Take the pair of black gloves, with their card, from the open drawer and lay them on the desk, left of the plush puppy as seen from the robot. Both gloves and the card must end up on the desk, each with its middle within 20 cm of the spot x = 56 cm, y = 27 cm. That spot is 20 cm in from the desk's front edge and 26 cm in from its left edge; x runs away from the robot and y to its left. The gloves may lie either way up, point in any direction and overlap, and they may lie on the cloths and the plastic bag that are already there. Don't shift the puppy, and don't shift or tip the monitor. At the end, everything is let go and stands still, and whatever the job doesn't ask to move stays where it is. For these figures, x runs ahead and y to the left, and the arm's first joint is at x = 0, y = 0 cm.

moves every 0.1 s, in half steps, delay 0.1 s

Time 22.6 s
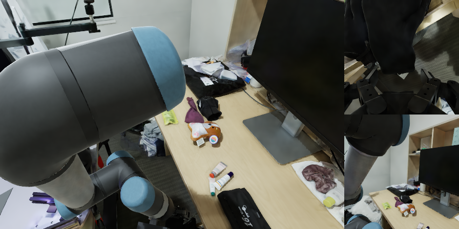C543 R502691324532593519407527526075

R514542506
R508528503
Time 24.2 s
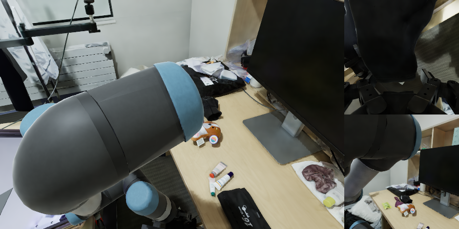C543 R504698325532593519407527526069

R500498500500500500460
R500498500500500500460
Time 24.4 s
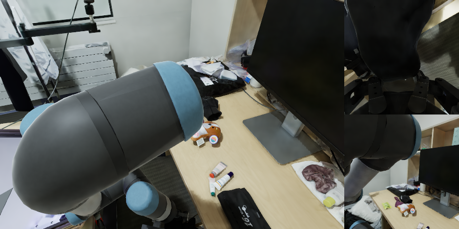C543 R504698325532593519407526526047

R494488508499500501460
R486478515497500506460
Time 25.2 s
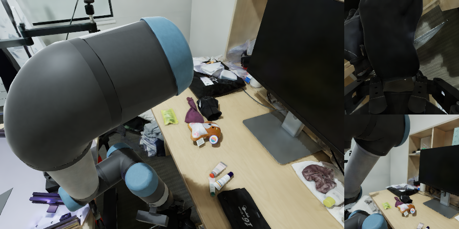C543 R498689330524596514406520526045

R394388517483498529490
R396376513484498530490
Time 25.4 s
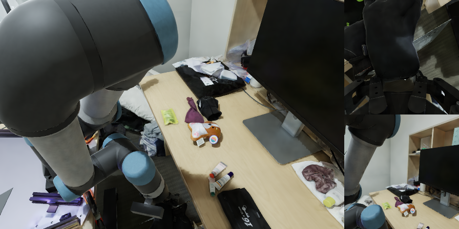C543 R492683332519598511405516525045

R421350517486494526490
R444330521488490522490
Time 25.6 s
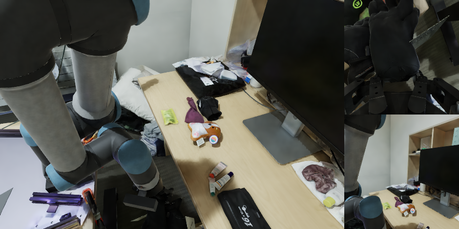C543 R486675332513599507404511524045

R469312528491488519490
R484300533491486517490
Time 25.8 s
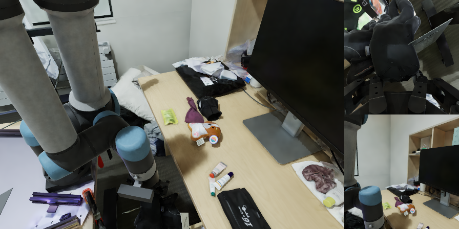C543 R482666333508600505403507523045

R499294547491484514490
R508292557492480512490
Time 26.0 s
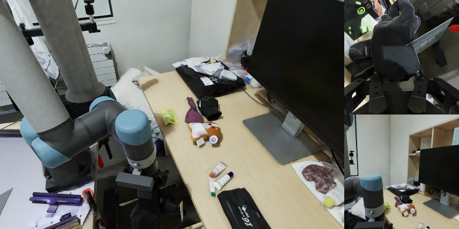C543 R482654335504600503402504520045

R517300576494476508490
R527308589497472506490
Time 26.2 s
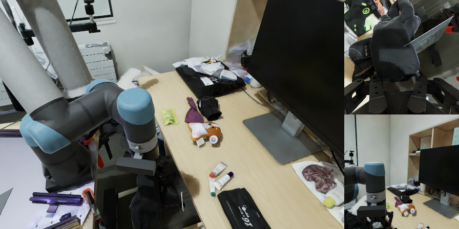C543 R482642338502600502401501516045

R529332592497472503490
R531352591499474501490
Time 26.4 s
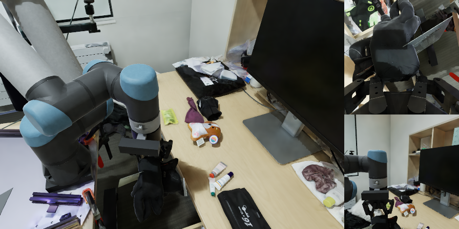C543 R484631343500600501401500510045

R524384575500480500490
R520412560500484500490
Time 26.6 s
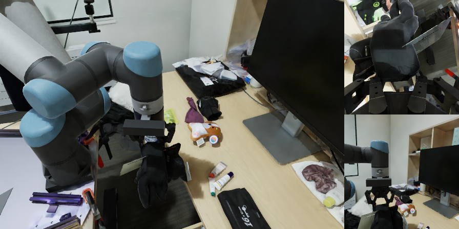C543 R486622348500600501400500505045

R515442540500490500490
R509464525500494500490
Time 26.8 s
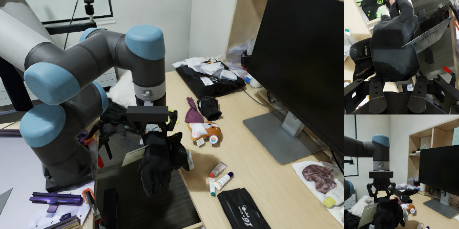C543 R487616352499600500400499501045

R506480513
R504490507
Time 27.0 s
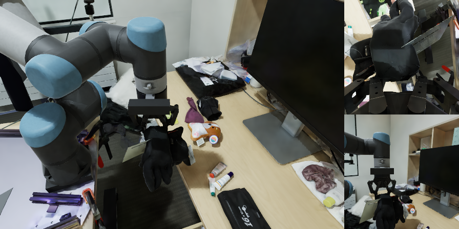C543 R487613354499600500400499500045

R503494503
R504496502
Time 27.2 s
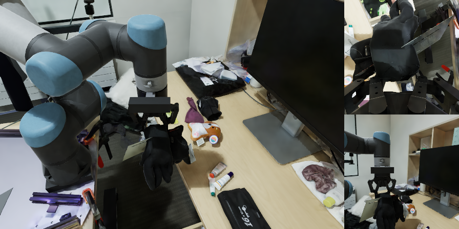C543 R487613354499600500400499499045

R503498500
hold
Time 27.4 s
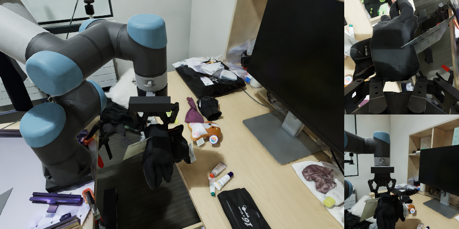C543 R488612354499600500400499499045

hold
hold
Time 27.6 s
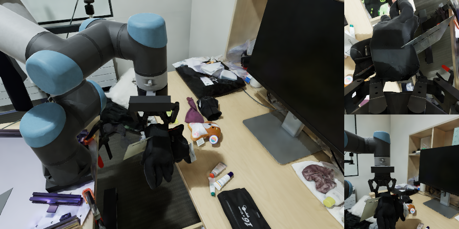C543 R488612354500600500400500499045

hold
R503498516503498500490
R507494532506496503490
R516484566511492506490
R522476596515488508490
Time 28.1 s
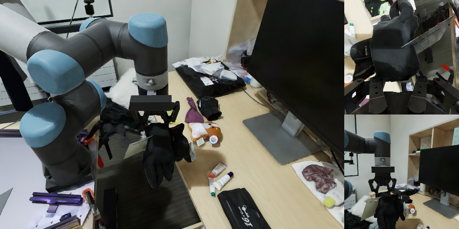C543 R488612356499600501400499498045

R531466636522484512490
R538458668526480517490
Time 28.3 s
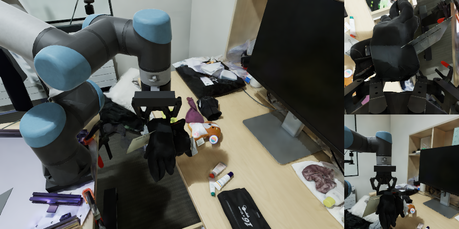C543 R489611361498600504400498496045

R544458692530478519490
R549462706532476520490
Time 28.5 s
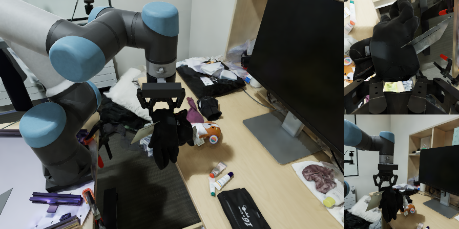C543 R492608370494599509400495492045

R553472717533476522490
R554482721534476523490
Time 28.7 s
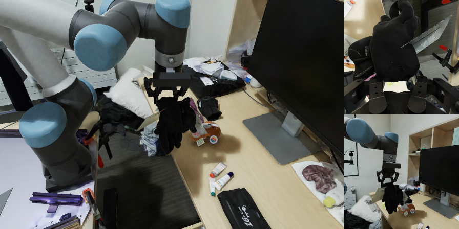C543 R495606382490598515401492487045

R555498722534476523490
R556510724534476523490
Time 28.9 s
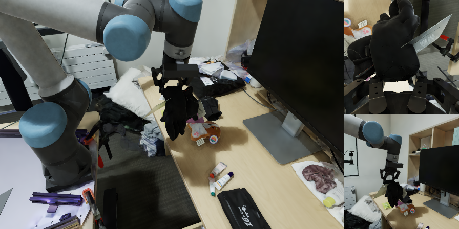C543 R498604395485596521402489481045

R558524722534474523490
R558532720534474523490
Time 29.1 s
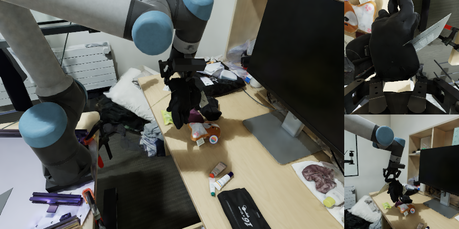C543 R502605408479594527404486475045

R557542715533474522490
R554548712533476522490
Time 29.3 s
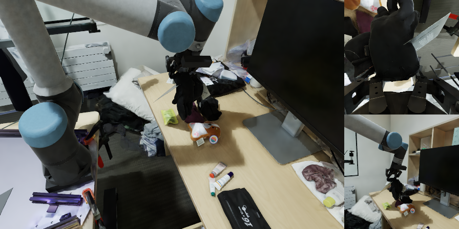C543 R506606421473591533406483469045

R541562689529480517490
R528572669523484514490
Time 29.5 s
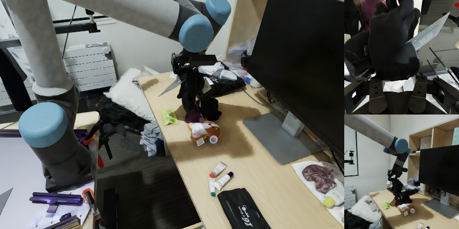C543 R509609434467587537409481463045

R510588639515490508490
R497600619510494505490
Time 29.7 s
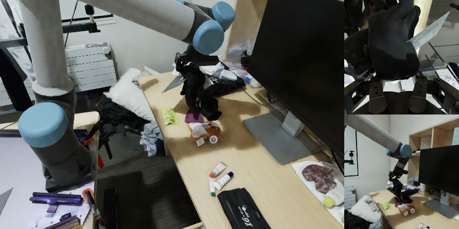C543 R511613445463584540411481459045

R485608600506496503490
R478610590
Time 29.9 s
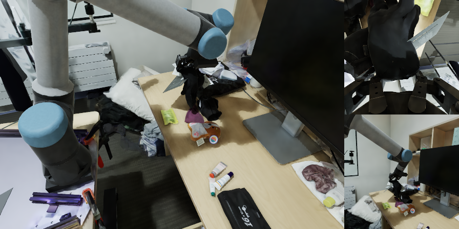C543 R512619452461582542412481457045

R473604578499500499490
R471598569494500497490
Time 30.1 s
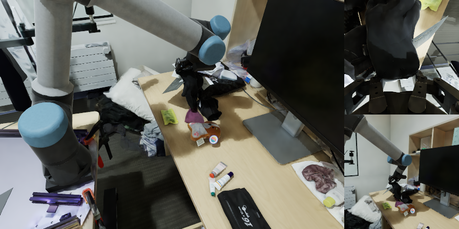C543 R511625458461582542412481456045

R470590565492500494490
R469586561490500492490
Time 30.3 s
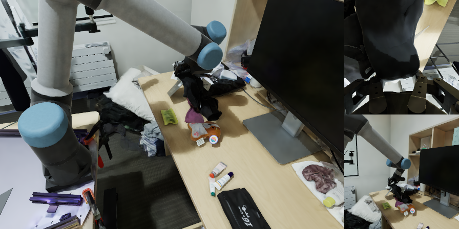C543 R509631462462583542412481456045

R469582558490500492490
R469580558489500491490
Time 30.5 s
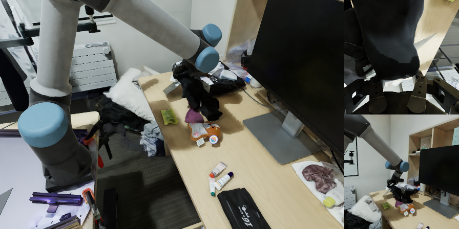C543 R508636466463584540412482457045

R469580555489500491490
R469580555489500491490
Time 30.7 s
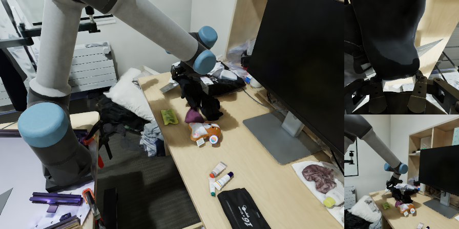C543 R506640470465585538411483457045

R469574549490500492490
R472568544490500492490
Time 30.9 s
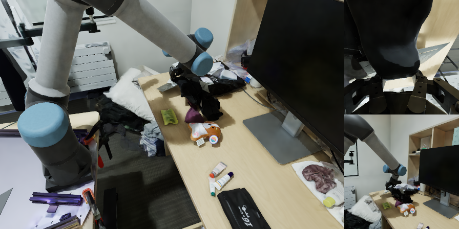C543 R505645473467587537411484458045

R479550530493500495490
R485534519494500497490
